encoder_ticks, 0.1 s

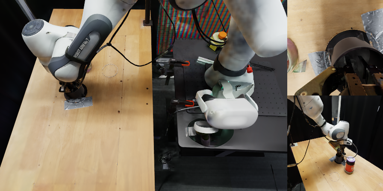R joints 13 42 -4 -96 5 138 7, 664 110 39, -2 1 -100, 2 100 1, 18. Camera 326 498 761, 3 -46 -89, -100 -8 1
2195,2526,2001,954,2106,3617,2126,18

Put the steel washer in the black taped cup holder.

2200,2533,1999,965,2098,3622,2126,0
